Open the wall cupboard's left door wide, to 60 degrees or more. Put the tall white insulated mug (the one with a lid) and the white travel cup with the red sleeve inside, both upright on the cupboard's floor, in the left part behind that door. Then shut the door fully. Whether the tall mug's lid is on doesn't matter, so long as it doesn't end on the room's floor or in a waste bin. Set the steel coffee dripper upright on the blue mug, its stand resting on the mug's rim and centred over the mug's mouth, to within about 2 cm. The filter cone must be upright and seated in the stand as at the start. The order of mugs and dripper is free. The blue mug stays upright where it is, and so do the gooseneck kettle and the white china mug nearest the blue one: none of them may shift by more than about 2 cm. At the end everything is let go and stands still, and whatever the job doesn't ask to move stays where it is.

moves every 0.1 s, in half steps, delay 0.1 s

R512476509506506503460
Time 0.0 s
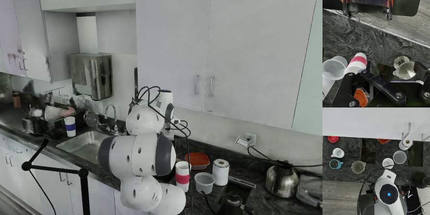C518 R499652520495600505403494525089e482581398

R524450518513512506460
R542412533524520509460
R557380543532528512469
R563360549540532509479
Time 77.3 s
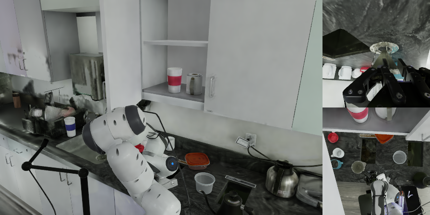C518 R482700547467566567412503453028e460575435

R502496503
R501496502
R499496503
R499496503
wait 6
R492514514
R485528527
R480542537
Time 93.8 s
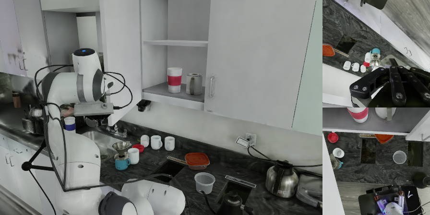C518 R433587482498591542400502492000e457612377

R460366530482522501500
R461372552488532500500
R459364570494542501500
R466374589502548499500
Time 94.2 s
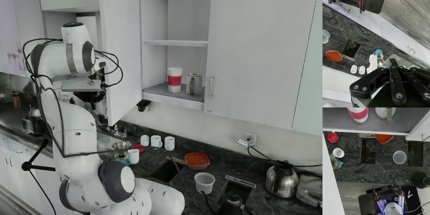C518 R428571486504593537400501509000e454596393

R474386600506548499500
R487402602512548497500
R494412598516546495500
R498424589521546492500
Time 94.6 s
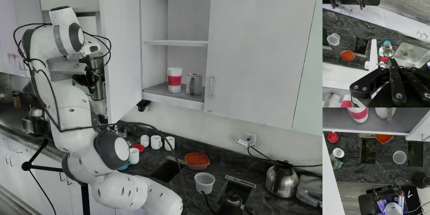C518 R425560499514591538405502532000e449588409

R501432582523546491500
R508438574525544488500
R512444569527544487500
R517448562528542484500
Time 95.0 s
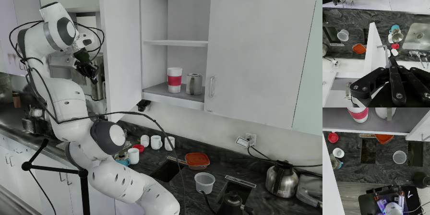C518 R426553510529586542416502555000e445585424

R518454552525538483500
R515462538520526486500
R514466529517524486500
R513470523517520486500
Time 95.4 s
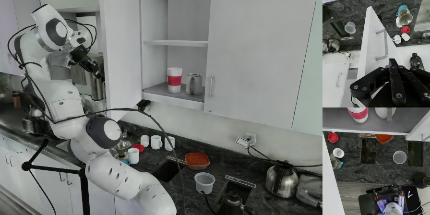C518 R429548518544578544429501570000e441586434

R514472520517520486500
R511476519514518485500
R515476522515520482500
R518474524518524478500
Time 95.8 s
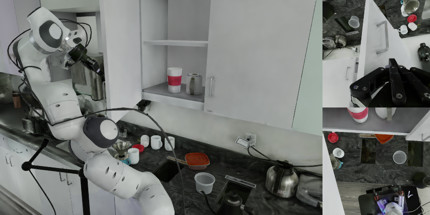C518 R431546520554572544437501577000e439588438

R515478519513518483500
R509482516509510488500
R503486512506502494500
R501486509
